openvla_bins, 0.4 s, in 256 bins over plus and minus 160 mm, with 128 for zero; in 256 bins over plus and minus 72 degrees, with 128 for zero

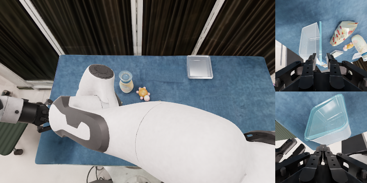R -237 139 699, -43 60 68, 75 65 -10, 2. L -305 111 722, 74 26 62, 21 -96 15, 24. Camera 864, -1 -39 -92

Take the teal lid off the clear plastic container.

129 131 135 128 128 128 1 134 130 133 128 128 128 70
